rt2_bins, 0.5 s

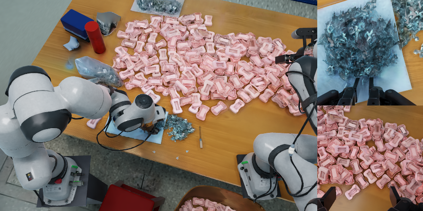R 348 -530 407, 47 1 -88, 1 -100 0, 90. L 192 60 31, 0 0 -100, -50 -87 0, 19. Camera -227 12 1225, 43 -1 -90, -3 -100 0

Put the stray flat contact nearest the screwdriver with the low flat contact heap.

0 128 128 128 128 128 128 0 113 98 144 129 128 92 174
